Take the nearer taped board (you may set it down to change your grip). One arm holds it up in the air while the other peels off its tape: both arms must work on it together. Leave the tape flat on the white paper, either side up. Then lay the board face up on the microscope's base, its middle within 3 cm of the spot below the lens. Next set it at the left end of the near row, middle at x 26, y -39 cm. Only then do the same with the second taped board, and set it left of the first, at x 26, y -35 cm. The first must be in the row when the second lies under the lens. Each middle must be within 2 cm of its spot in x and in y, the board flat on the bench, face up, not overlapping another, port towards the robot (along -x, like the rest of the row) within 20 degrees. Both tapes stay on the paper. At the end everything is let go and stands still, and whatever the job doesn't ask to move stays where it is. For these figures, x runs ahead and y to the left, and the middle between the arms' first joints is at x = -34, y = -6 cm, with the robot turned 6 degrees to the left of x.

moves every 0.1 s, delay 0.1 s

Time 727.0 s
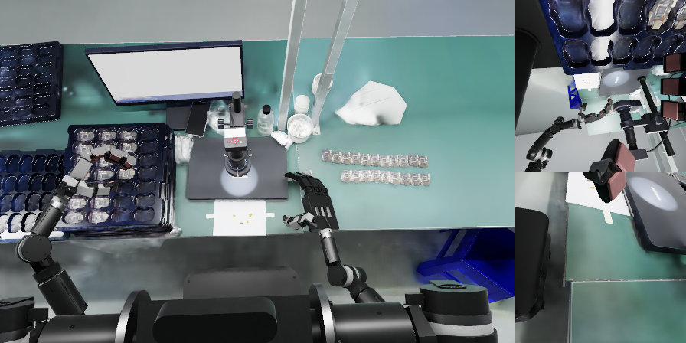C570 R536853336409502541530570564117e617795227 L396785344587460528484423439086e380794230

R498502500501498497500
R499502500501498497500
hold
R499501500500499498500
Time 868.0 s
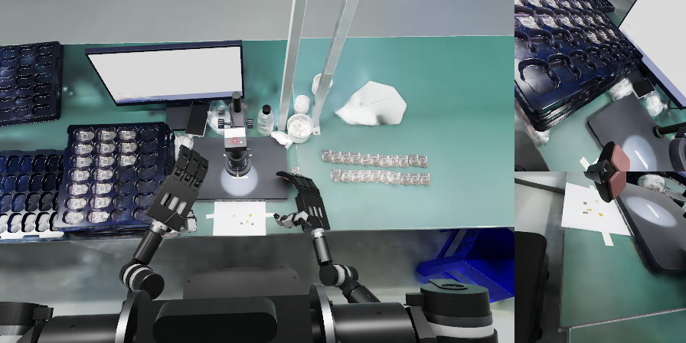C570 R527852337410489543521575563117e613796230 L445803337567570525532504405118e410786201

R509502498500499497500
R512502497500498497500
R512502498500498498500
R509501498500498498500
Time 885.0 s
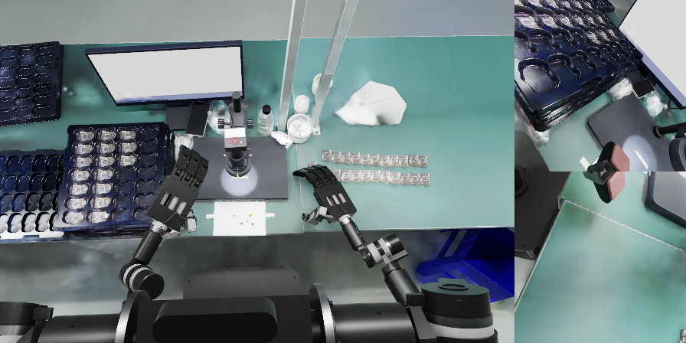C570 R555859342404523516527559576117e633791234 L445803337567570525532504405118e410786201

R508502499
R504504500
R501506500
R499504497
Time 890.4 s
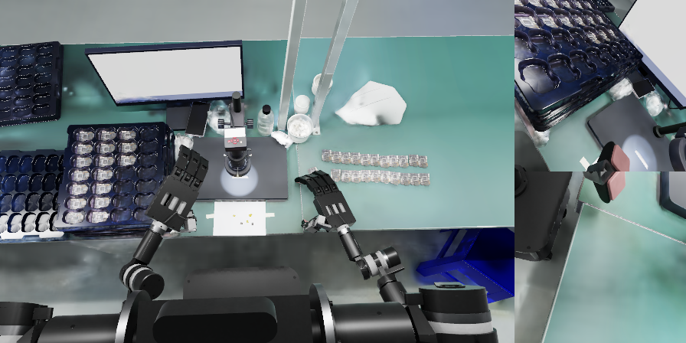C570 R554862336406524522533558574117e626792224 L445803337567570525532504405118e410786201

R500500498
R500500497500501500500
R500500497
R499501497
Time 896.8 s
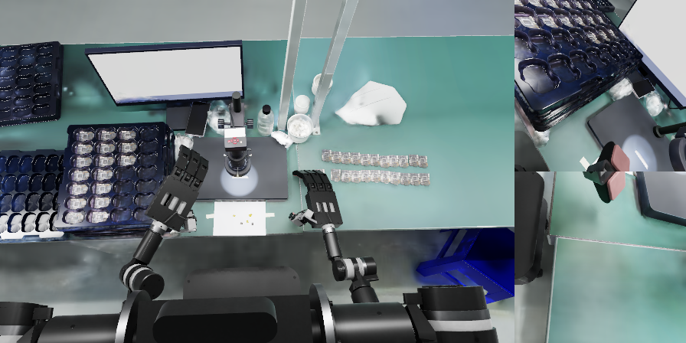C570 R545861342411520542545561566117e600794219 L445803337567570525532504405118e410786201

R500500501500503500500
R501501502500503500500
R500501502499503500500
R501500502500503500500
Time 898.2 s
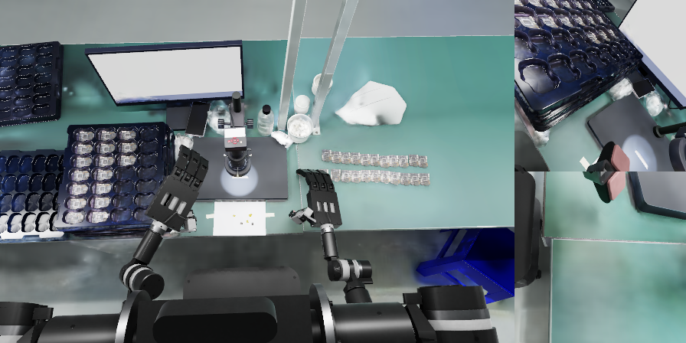C570 R546861343415520548549561562117e594793218 L445803337567570525532504405118e410786201

hold
hold
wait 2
R497497500
R493494500
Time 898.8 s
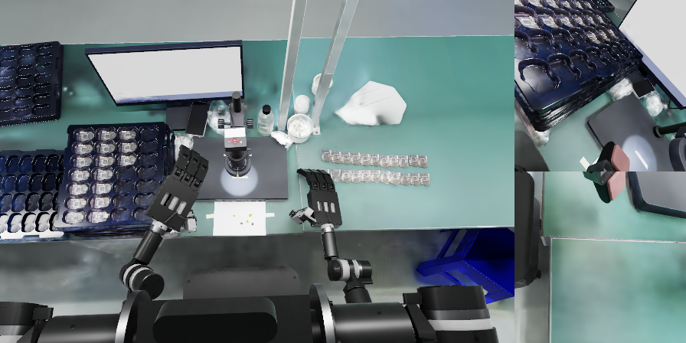C570 R546861344415520549550561562117e593793218 L445803337567570525532504405118e410786201

R493491499
R495488497
R495487496
R495488496500499500500
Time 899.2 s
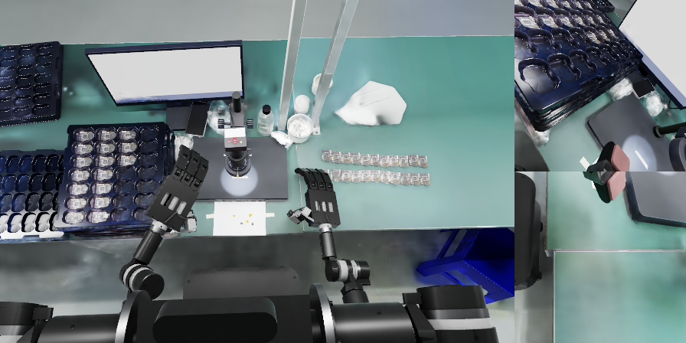C570 R543857343415521549550561562117e591792216 L445803337567570525532504405118e410786201

R496488496
R497490497
R497491495
R497490493500499500500
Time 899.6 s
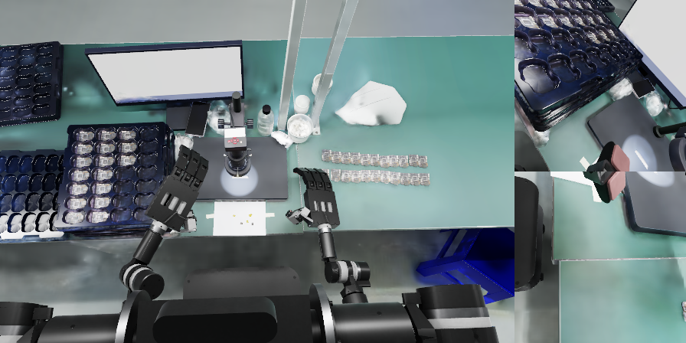C570 R542852341415521548549561562117e590792213 L445803337567570525532504405118e410786201

R497489492
R497489492
R497490492
R497489492500499500500
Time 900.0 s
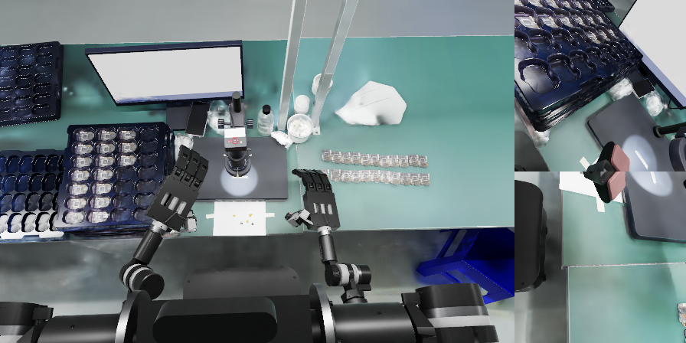C570 R540847338414521547549561562117e590790209 L445803337567570525532504405118e410786201

R497489492
R498492494
R498493492
R497493489
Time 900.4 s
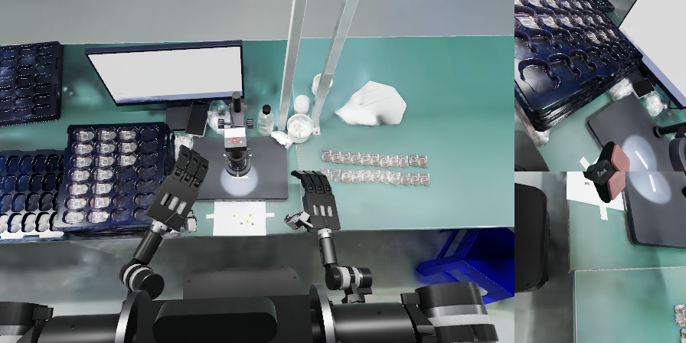C570 R539843334414521546548561563117e590789205 L445803337567570525532504405118e410786201

R497493488500499501500
R497493488e504496489
R498494488
R497493488
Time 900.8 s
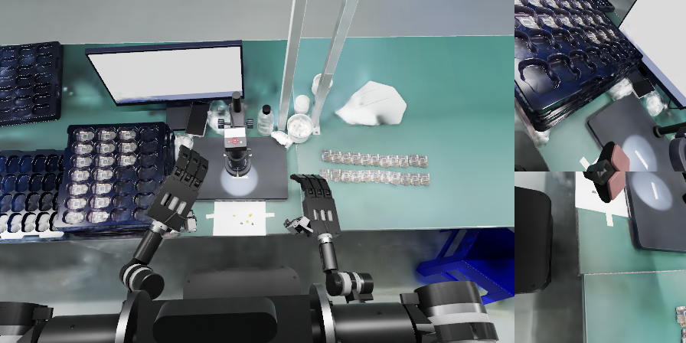C570 R539840329413520545547561563117e590787200 L445803337567570525532504405118e410786201

R497493488500499500500
R497494489
R498496490
R498497489
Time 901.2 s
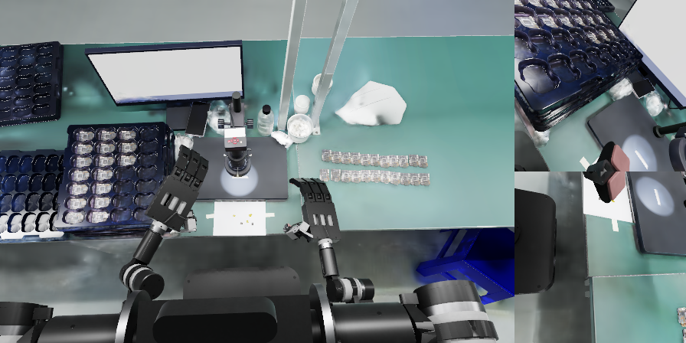C570 R538837325413520545547561564117e590785195 L445803337567570525532504405118e410786201

R498498490
R498498492
R498498492500499500500
R499498493
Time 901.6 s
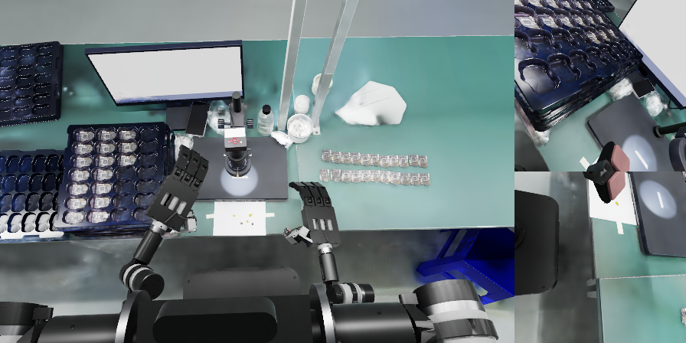C570 R537836321413520544547561564117e590783192 L445803337567570525532504405118e410786201

R499499494
R499499494
R499499495
R499499496
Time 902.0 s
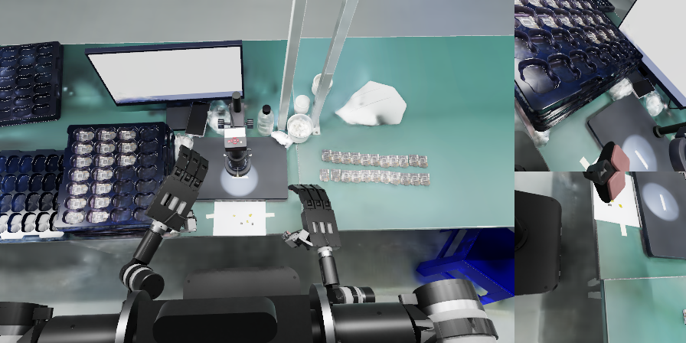C570 R537835318412520544546561564117e591782190 L445803337567570525532504405118e410786201

R499499496
R499499496
R499499496
R500499497
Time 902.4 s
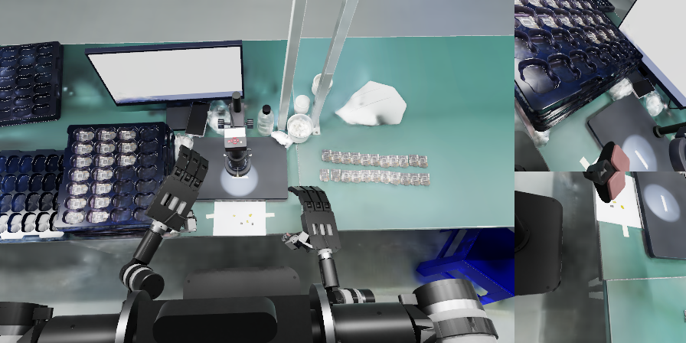C570 R536835316412520544546561564117e591781188 L445803337567570525532504405118e410786201

R500499498
R499499498
R499499497
R500499497
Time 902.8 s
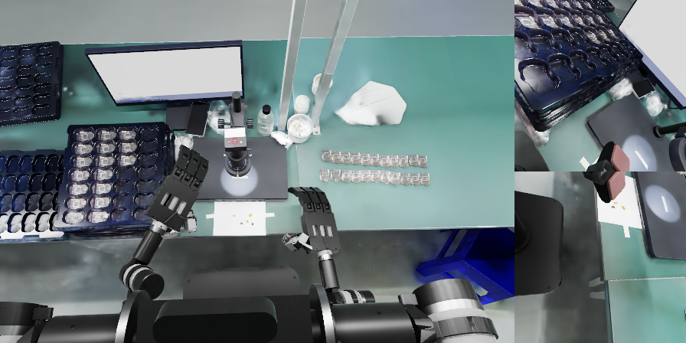C570 R536835315412520544546561564117e591781187 L445803337567570525532504405118e410786201

R500500498
R499500498500499500500
R499499498
R500499498
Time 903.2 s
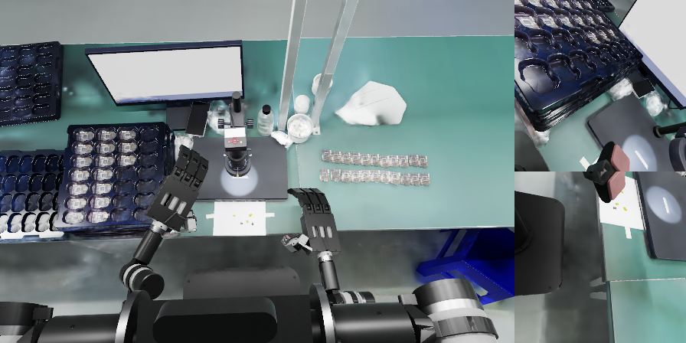C570 R536834314412520543546561564117e591780187 L445803337567570525532504405118e410786201

R500500497
R500500497
R500499498
hold
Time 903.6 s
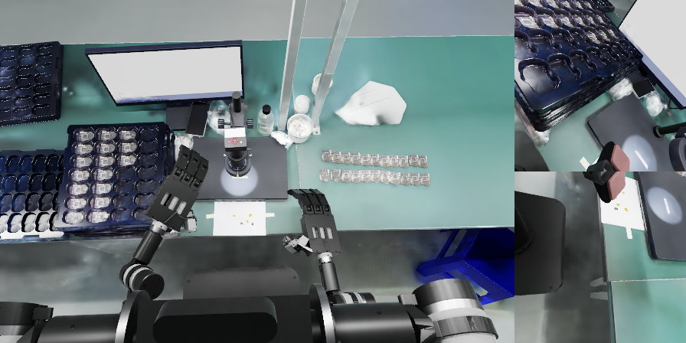C570 R536834313412520543546561565117e591780186 L445803337567570525532504405118e410786201

hold
hold
hold
hold
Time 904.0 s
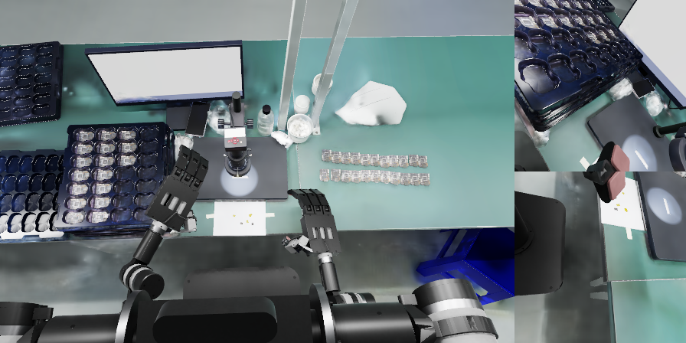C570 R536834313412520543546561565117e591780186 L445803337567570525532504405118e410786201

hold
hold
hold
hold
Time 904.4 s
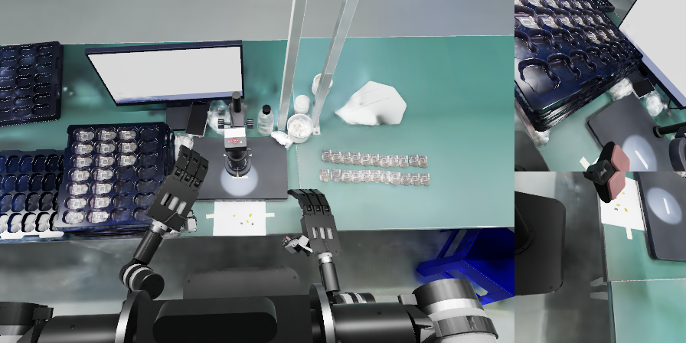C570 R536834313412520543546561565117e591780186 L445803337567570525532504405118e410786201

hold
hold
hold
hold
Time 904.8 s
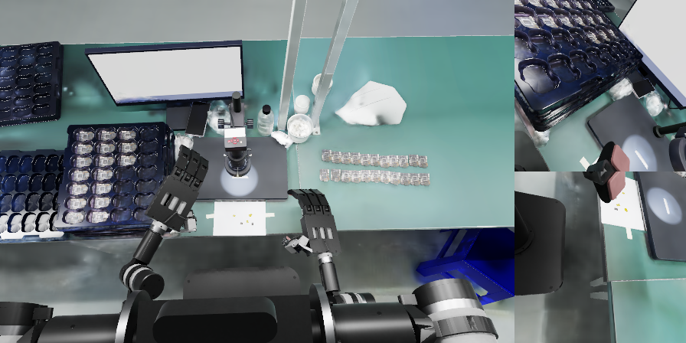C570 R536834313412520543546561565117e591780186 L445803337567570525532504405118e410786201

done
